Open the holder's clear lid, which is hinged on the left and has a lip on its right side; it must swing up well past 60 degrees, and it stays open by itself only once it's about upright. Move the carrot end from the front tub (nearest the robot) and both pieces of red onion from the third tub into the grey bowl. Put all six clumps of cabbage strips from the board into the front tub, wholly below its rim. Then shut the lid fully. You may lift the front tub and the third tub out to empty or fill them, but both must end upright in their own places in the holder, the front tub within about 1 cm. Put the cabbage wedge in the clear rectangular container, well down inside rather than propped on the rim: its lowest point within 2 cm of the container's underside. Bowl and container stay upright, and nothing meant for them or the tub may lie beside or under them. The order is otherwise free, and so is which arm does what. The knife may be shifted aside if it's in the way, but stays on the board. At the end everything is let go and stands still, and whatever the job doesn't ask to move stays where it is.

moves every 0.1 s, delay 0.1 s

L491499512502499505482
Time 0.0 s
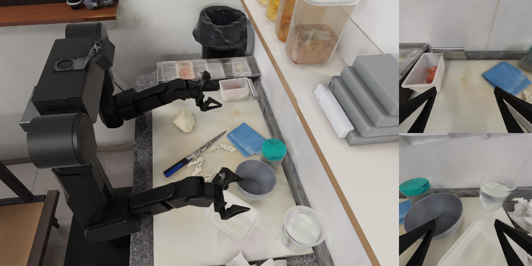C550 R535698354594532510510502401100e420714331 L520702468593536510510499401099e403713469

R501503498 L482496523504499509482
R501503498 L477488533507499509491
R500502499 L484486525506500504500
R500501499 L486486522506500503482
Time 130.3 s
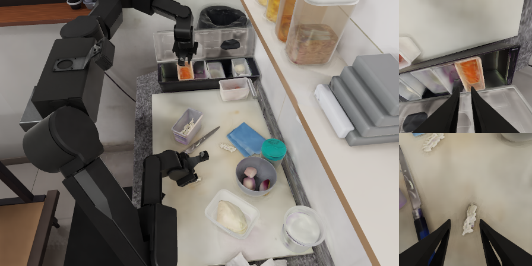C550 R492720385537588530537516408048e475679301 L485690511502599517401500515018e428611536

R500503496
R500502499
hold
hold
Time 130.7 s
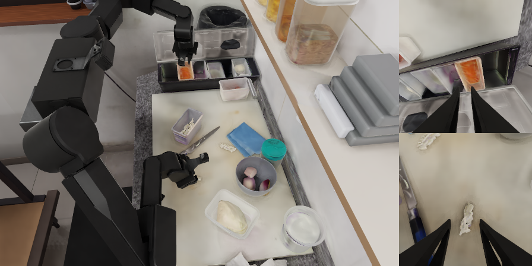C550 R492721383537588529536515408048e474679300 L485690511502599517401500515018e428611536

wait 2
R499508499
R499515499
R498517497
R500513497
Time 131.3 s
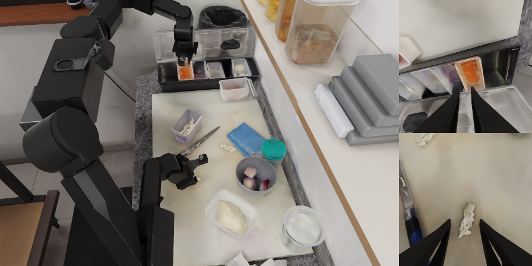C550 R492724384538588529537515408048e472681300 L485690511502599517401500515018e428611536

R501508499
R500507499
R500506499499500501495
R500506499499500501495
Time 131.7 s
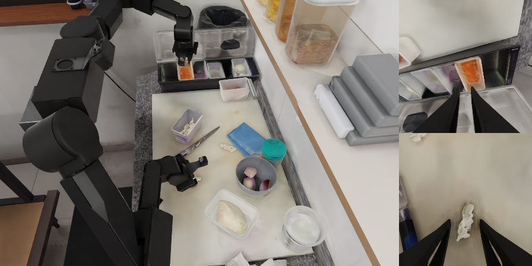C550 R492726383538588530537515408048e470682299 L485690511502599517401500515018e428611536

R500505499499501501490
R500505500499501501490
R499504501499500501490
R499504502500499501490
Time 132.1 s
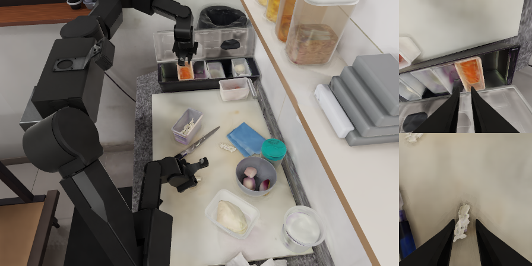C550 R493726382539588528535514407034e470681299 L485690511502599517401500515018e428611536

R498504503500499501490
R500500500500500500500
R500500500500500500505
R500500501500500500505
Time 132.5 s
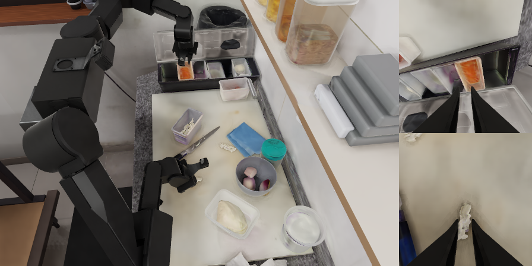C550 R493727382539588528536514408023e470681298 L485690511502599517401500515018e428611536

hold
hold
hold
R499501501497500500495
R499502502493501499495
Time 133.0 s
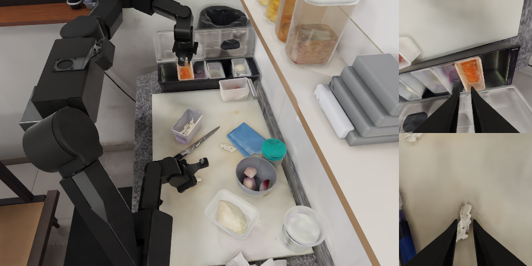C550 R493727382539588527535513407025e471681299 L485690511502599517401500515018e428611536

R499502503495500500490
R499501507499498500490
R500500504500499500492
R499501504500499501494
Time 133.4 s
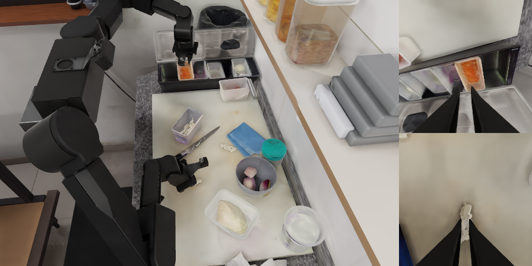C550 R493727381541589521533507406011e474681302 L485690511502599517401500515018e428611536

R498499505500498501495e496505502
R498496505500498501495e497504502
R498483504502500501495
R500468506502500500495
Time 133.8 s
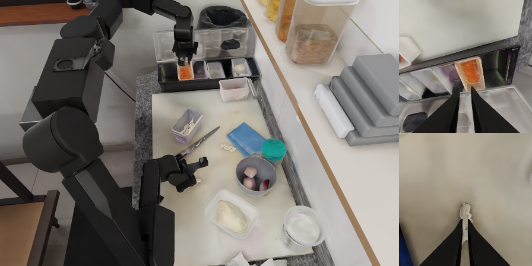C550 R493727380539590520534506406008e474680302 L485690511502599517401500515018e428611536

R503451508503498498505
R502444510503497497500e536470514
R500463510503497498500e522482511
R496486511503496500500
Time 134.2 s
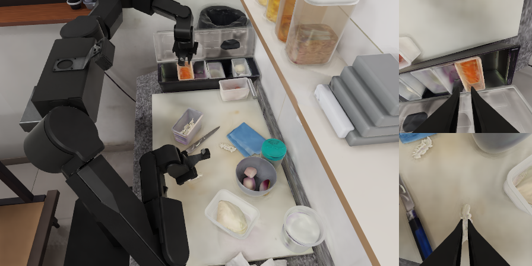C550 R494711380541589519532506405008e483673304 L485690511502599517401500515018e428611536

R494499505
R496499504
R497500504
R497500504
R497500504
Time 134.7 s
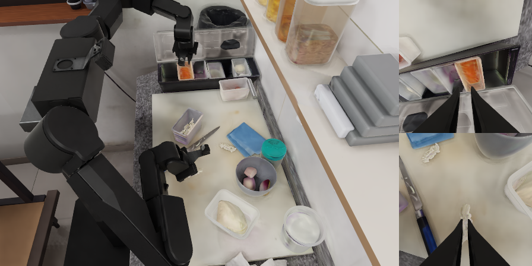C550 R494709381541589521533507406008e484671305 L485690511502599517401500515018e428611536

R498499503
R499500501
hold
hold
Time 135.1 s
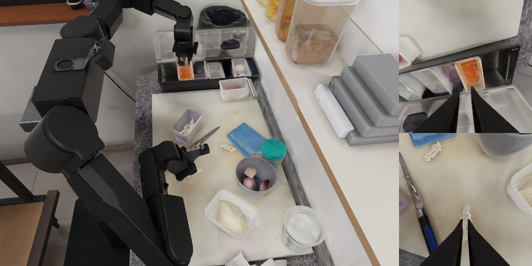C550 R493710382540589522534507406008e485672306 L485690511502599517401500515018e428611536

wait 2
R502500515499494501500
R504500530499489503500
R510497539500488502500
R515496536500489500500
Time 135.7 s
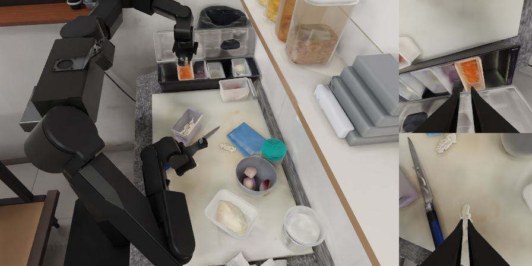C550 R491710390532591526546509412008e486673310 L485690511502599517401500515018e428611536

R513498534499489501500
R511498530499491502500e519488523
R511495532498491500500e523482529
R511492533496489498500
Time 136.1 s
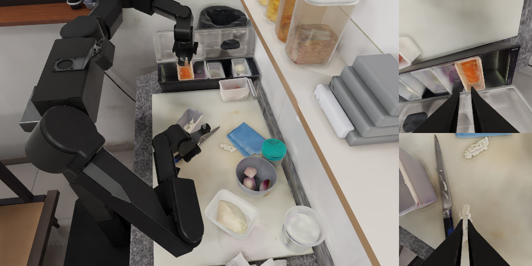C550 R493710403523592530560511420008e492672319 L485690511502599517401500515018e428611536

R504497534497489501500
R502496533496491500500
R502494531495492499500e522474540
R500490537495490498500e523467546
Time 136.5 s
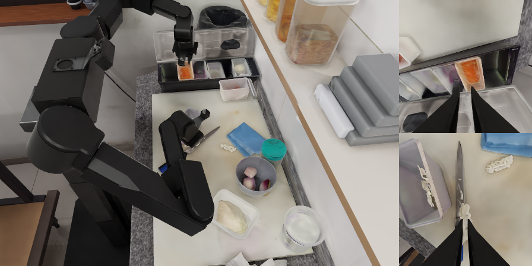C550 R491709416516594529571510431008e498667331 L485690511502599517401500515018e428611536

R504490525496493496500
R499493523496494498500
R493494524494491500500
R493489534495489499500e512466545
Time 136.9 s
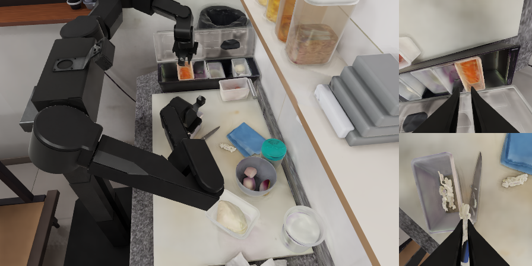C550 R489706427513596526580505440007e504659346 L485690511502599517401500515018e428611536

R498489527497493498500e510466536
R505506517497495495500
R502525514497496498500
R500527509496498500500
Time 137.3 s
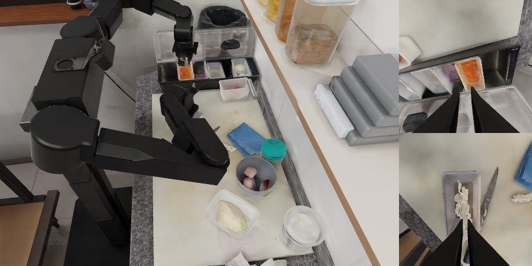C550 R486705437511596524587502450007e507651358 L485690511502599517401500515018e428611536

R499523507
R504522502e498505504
R504524498e498506502
R504519497
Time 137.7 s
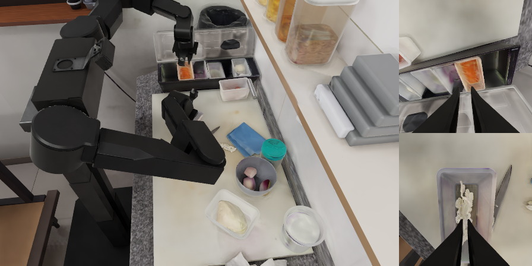C550 R485714440511597522588502452007e505655361 L485690511502599517401500515018e428611536

R504511500
R503506499
R504502500500501499514
R504501500500501499510
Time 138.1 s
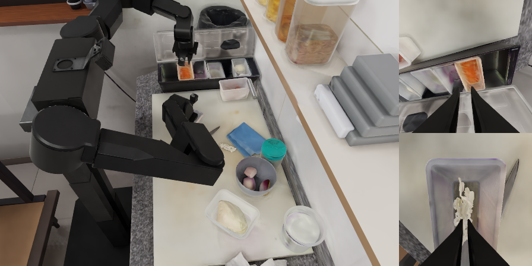C550 R485717439510597522587502451009e505656361 L485690511502599517401500515018e428611536

R504497500500501499506
R504494500
R504475500
R503459500
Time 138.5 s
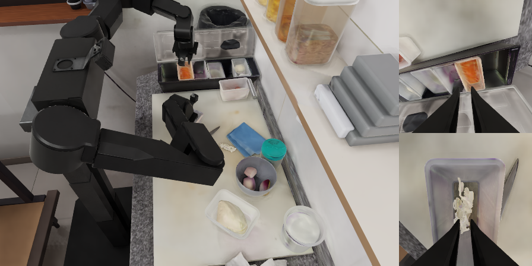C550 R485717439510597520587501450018e505655361 L485690511502599517401500515018e428611536

R504455505502499498500
R501466505502498498500
R498484502
R499492501e502489502
